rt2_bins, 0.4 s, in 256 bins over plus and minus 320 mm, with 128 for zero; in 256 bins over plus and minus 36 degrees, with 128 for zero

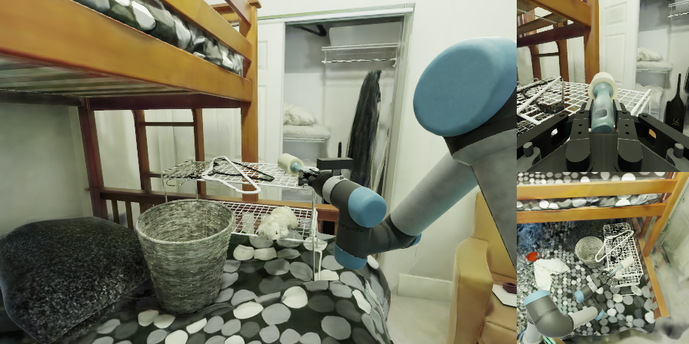R 686 -22 387, 96 -26 6, -26 -96 -1, 25. Camera 87 526 556, 84 -51 -20, -52 -85 0

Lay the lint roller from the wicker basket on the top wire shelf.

0 128 128 128 128 128 128 255
